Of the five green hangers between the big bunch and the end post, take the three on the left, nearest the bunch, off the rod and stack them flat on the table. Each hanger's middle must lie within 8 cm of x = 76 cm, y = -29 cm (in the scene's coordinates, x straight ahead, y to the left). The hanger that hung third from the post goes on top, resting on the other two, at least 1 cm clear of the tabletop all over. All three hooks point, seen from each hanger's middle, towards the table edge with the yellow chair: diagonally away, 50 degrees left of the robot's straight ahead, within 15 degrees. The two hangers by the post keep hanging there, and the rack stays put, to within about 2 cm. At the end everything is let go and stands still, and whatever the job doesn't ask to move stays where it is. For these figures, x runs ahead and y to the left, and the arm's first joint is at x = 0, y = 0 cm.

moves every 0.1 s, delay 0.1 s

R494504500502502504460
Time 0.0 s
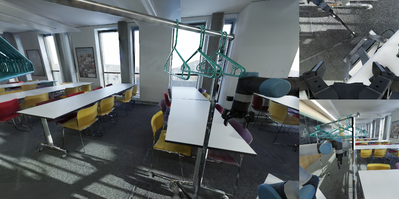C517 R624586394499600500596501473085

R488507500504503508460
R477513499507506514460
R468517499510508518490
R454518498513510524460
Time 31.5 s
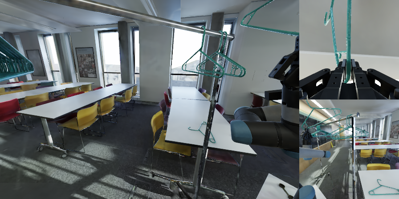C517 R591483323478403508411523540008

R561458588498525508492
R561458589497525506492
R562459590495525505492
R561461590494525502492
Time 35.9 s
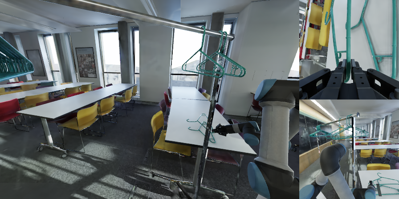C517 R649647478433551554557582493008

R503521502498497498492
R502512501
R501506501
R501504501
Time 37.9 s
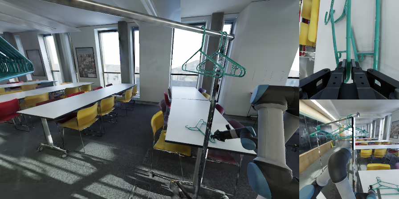C517 R649662479433554550558581491008

R499506500500500500508
R499503500500500500508
R500501500500500500508
hold
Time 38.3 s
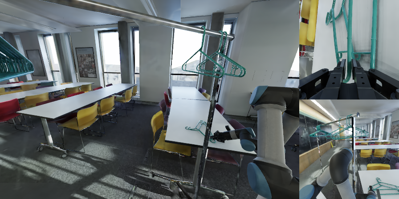C517 R648664479433554550559581492015

hold
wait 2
R505497496
R510493492
R520483485
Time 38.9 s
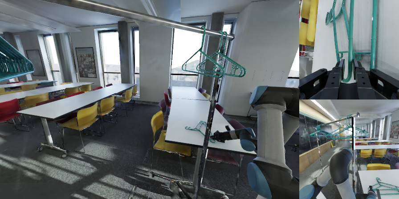C517 R649664478433554550559581492016

R528474479
R536459472
R541448467
R537437459499502501514
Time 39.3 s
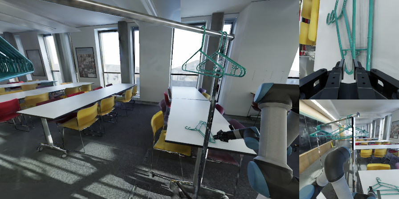C517 R654659474433554550559581491016

R532430453499503501514
R520424444498505501514
R509421437497506501514
R493420431496508501505
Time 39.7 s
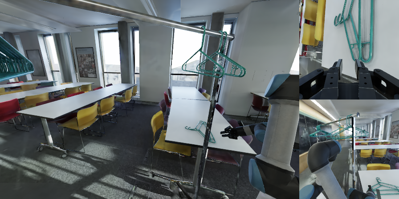C517 R662643464433555551558581489027

R481421427495510501500
R466425425495512501500
R456429425495513501500
R445434427495515502500
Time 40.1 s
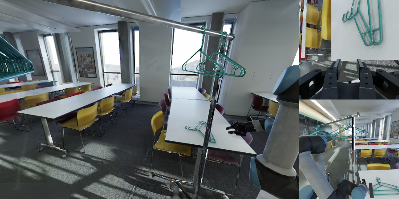C517 R659623447437556554556581482030

R437439429495515503500
R429443434496516504500
R424445437497516505500
R419446442498515507500
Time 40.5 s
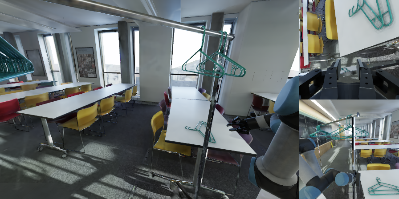C517 R645607430443557559552581472030

R415446446499514510500
R414444453500511513500
R414441459501509516500
R416436466503506520500
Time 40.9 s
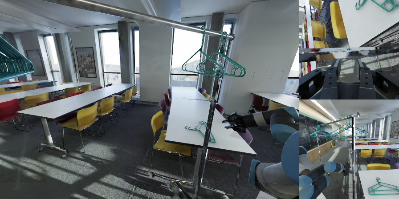C517 R625593418446554565542584466030

R418432471504504523500
R423432475505501526500
R428432477506499527500
R435436479507498528500
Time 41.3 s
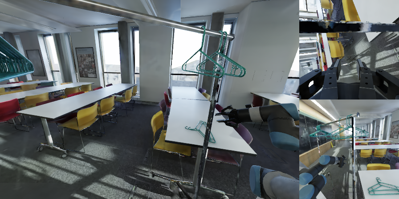C517 R606577411441542569526591467030

R441439479507497528500
R447444479508496528500
R453447478508495528500
R459450476509494528500
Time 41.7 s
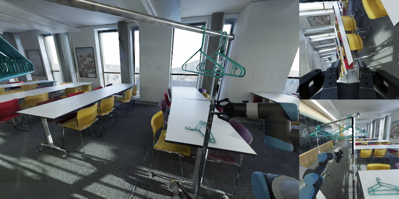C517 R591562407432523570504596473030

R463452475510493529500
R468453473511492530500
R472454472512492530500
R477454470513490532500
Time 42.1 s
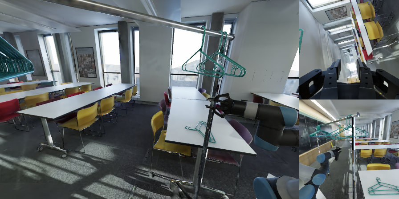C517 R582550402426500567482596480030

R481454469514489533500
R487454467515487535500
R492454466517486536500
R497456466517485535500
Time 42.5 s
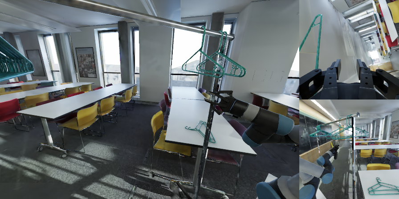C517 R578538395425472560458590489030

R501459467517484534500
R504464471516484530500
R505468475514485526500
R505475480512488521500
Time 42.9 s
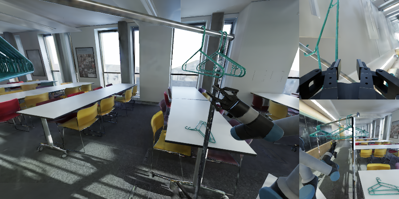C517 R577528387430444545435576494030

R505480484509490516500
R504487489506494511500
R503492493504496506500
R501496496502498503500
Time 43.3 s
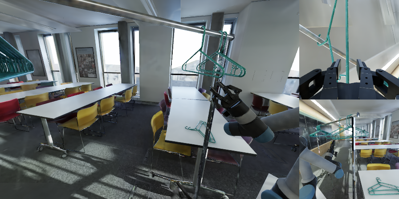C517 R578523383436431534425566494030

R501498498
hold
hold
hold
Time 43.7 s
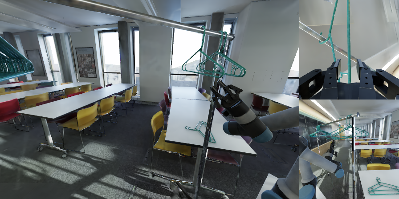C517 R579522383437430532424565493030

R493492502
R485485505501501500500
R479478509
R475474511
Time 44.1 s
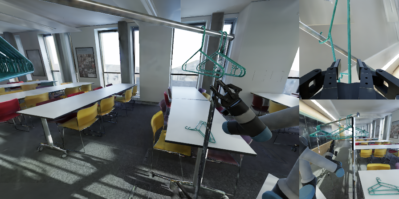C517 R577521383437429532424565494030

R475474512
R476475512
R480479510
R483483508
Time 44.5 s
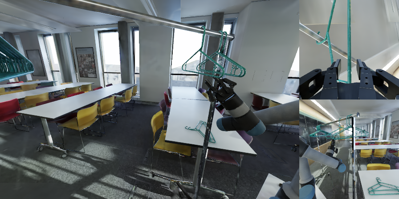C517 R572515386437429532424565495030

R488488506
R492492504
R495495503499501500470
R497498502499501500470
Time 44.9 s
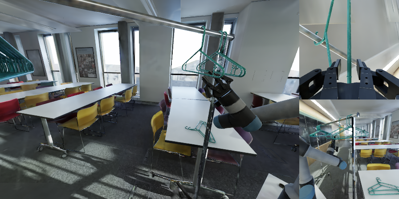C517 R569511387437429532424565495030

R498499502499501500470
hold
R499500501500500500480
R499500500500500500492
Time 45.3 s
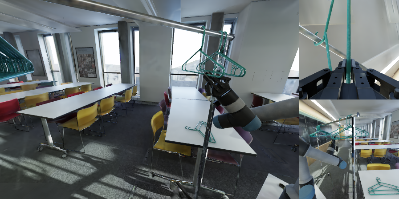C517 R568511388437429533424565495008

R500500500500500500492
R500500500500500500492
hold
R500493499
R500485498
R501475490
R502467483
R504468469
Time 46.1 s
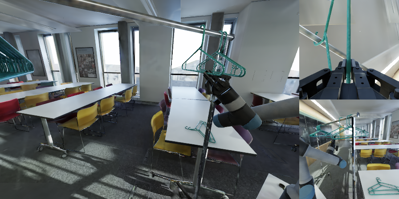C517 R568508387437429533424565495008

R505471458
R506478446
R507485438
R508493438
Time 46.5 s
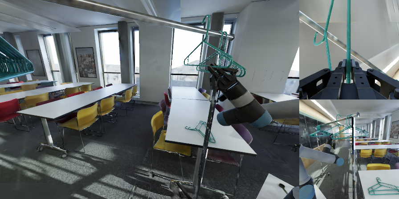C517 R569501379437429533424565495008

R508498441501500501492
R507501456
R505502471
R503501483
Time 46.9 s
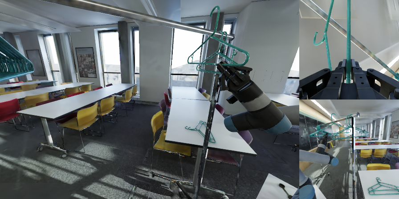C517 R570499365438429532424564495008

R502501491
R501501495
R501501497
R501501499
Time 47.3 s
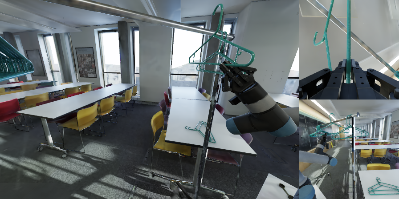C517 R571499362438428532423564495008

hold
hold
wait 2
R505503490502501502492
R509506479505502504492
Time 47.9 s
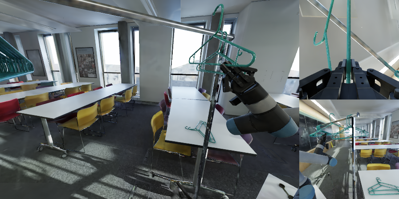C517 R571500362438428532423564495008

R518509461508503508492
R525512447511504511492
R532511439514505514492
R538509435516506516492
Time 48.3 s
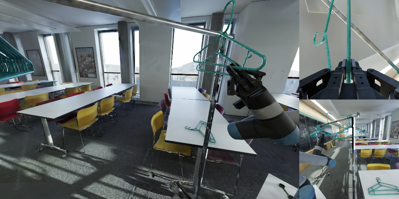C517 R575502354443423529420560501008

R539501442517506517492
R539493450517507517492
R538482465516508516492
R537472478515509516492
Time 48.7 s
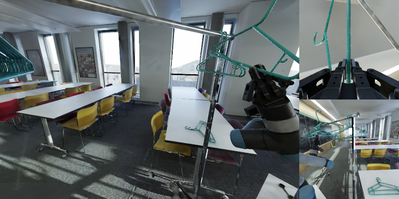C517 R584502340455413520413548513008

R539460495514512516492
R541451508513514515492
R545441525512517515492
R548433537510519514492
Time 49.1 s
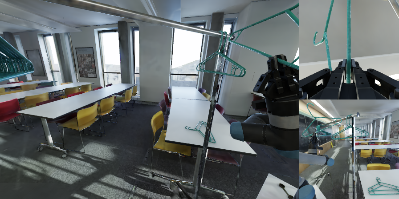C517 R593494337469406513409534526008

R552429550508521511492
R554427558506522509492
R555431565502523506492
R556435570499523503492
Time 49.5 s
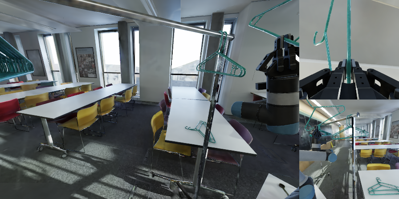C517 R605478349480403511412523543008

R554446573496523500492
R552455576493522498492
R550470580490522495492
R548482583487522492492
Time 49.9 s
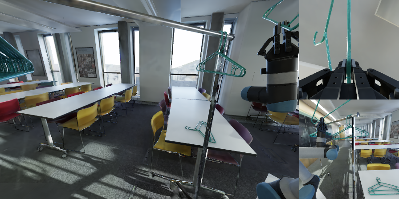C517 R617465366484403517422523558008

R546499589483522489492
R545512595480522487492
R544528597478520485492
R543539598476519484492
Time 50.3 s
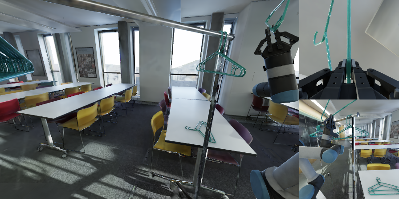C517 R628463387480407532436537567008

R541550596475518483492
R540559594474516482492
R537567591474515481492
R536573588474513481492
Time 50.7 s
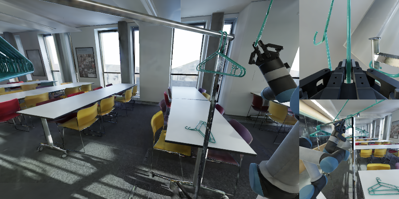C517 R637474410474420553454559566008

R534579583474512481492
R532583580475510480492
R529588576475509480492
R527591573476507480492
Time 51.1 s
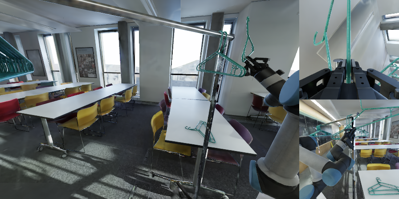C517 R645492431469438572472578555008

R523595569476505480492
R520597566477504480492
R517600563477502480492
R514602560478501480492
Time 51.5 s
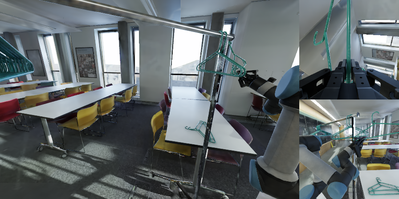C517 R651514448464459584489591539008

R510605556479499480492
R507606554480497480492
R505608550481495480492
R503609548481494481492
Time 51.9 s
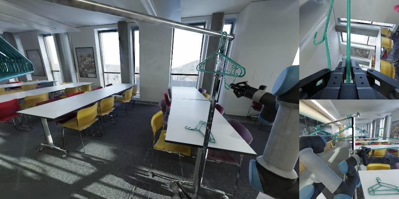C517 R654538462460481590505597523008

R502611545482493481492
R501612543482493481492
R501613540483492481492
R500614538483491481492
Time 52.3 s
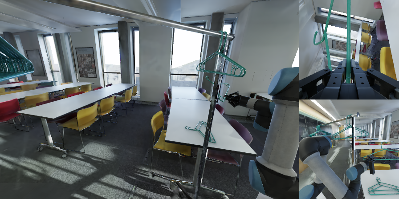C517 R655564473454502589520598508008

R500615535483489482492
R500615534484489482492
R501616531484488482492
R502616529484487482492
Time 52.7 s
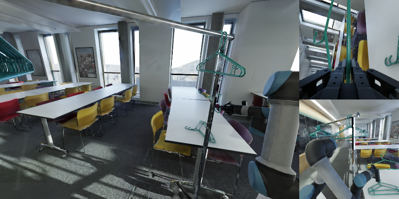C517 R656591482450522584535594497008

R503616527484486481492
R504616525484485481492
R505611522484484482492
R506607519485484483492
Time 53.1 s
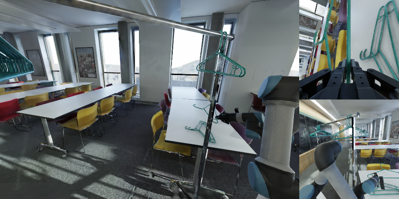C517 R657619489446540574550586489008

R505594516487485485492
R505582513488486487492
R504565509491489489492
R503550507493491492492
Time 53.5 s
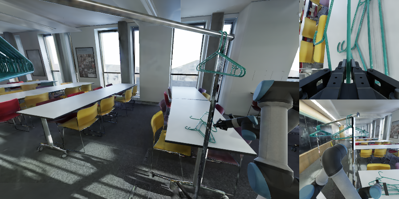C517 R659642493444555562562577487008

R501534505495494494492
R500521503497496497492
R499512502498498498492
R499506502
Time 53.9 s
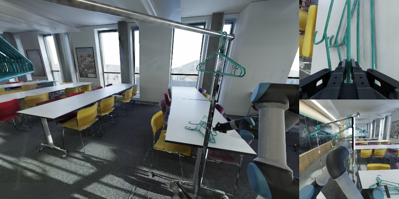C517 R660651494444561556567573487008

R498504502
R498503502
R498502501
hold
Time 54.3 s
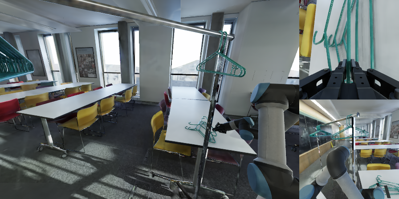C517 R660652494444562555567573486008

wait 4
R502507499
R502515498500500501492
R503522498
R503526498
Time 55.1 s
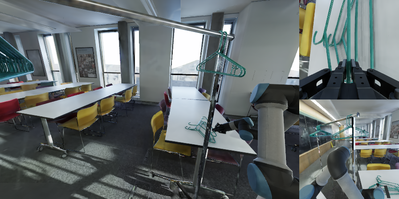C517 R659654494444562555567573487008

R503526499500500502492
R503525499
R503520500
R503516500
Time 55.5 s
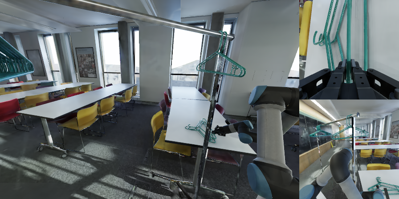C517 R659660494443562555567573487008

R502510500500500500514
R502506500500500500508
R502503500500500500508
R502501500500500500508
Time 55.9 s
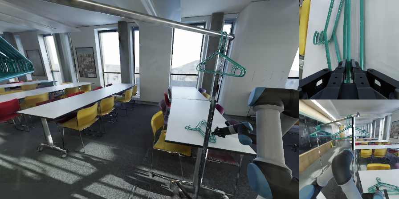C517 R659663494443561554566574487010

R502500500
R502500500
R502500500
R502500500
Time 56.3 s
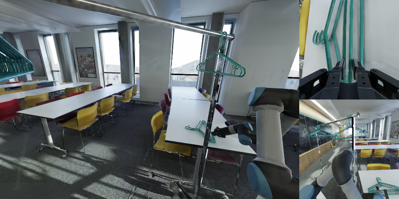C517 R660664494443561554566574487016

hold
hold
R504496497
R507492493
R514484487
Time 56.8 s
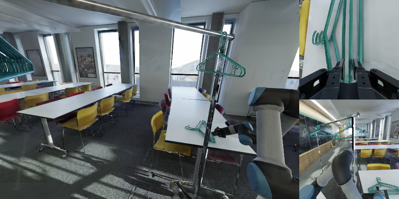C517 R660664494443561554566574487016

R519477481
R524465475
R528456471
R529447470501500500540
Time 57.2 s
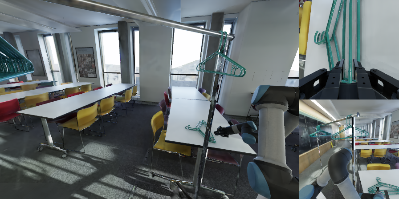C517 R665659490443561554566574487016

R529441470501500500540
R525442473500500500540
R521444476500500500540
R516452481500500500540
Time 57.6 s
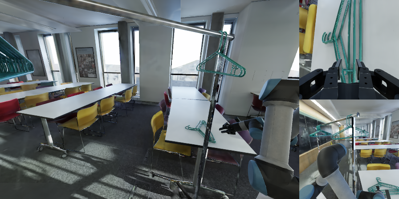C517 R672646483443561555566574487034

R512460485500500500540
R507472490500500500529
R503482493500500500528
R501490496500500500523
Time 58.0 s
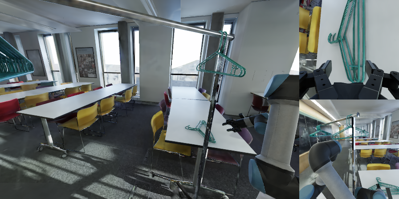C517 R676636480443561554566574487069

R500495498500500500510
R499497498
R499498499
R499498499
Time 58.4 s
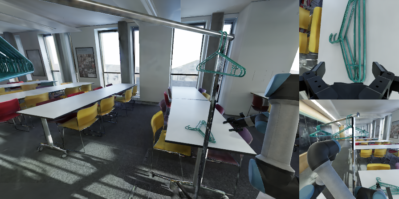C517 R676635479443561554566574487085

hold
hold
hold
hold
